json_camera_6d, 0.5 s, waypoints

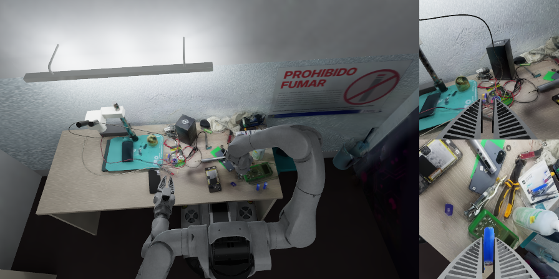R 201 155 1309, 26 26 93, 49 -87 11, 16. L -222 208 1274, -3 -59 81, 97 19 18, 17. Camera 1367, -2 -53 -85
{"right": {"position": [0.201, 0.155, 1.309], "rotation": [-0.833, -0.424, 0.355, 0.487, -0.867, 0.107], "gripper": 0.016}, "left": {"position": [-0.222, 0.208, 1.274], "rotation": [0.260, -0.787, -0.560, 0.965, 0.194, 0.175], "gripper": 0.017}}

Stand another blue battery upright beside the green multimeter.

{"right": {"position": [0.221, 0.230, 1.344], "rotation": [-0.883, 0.122, 0.454, 0.090, -0.904, 0.417], "gripper": 0.010}, "left": {"position": [-0.222, 0.208, 1.274], "rotation": [0.260, -0.787, -0.560, 0.965, 0.195, 0.174], "gripper": 0.018}}
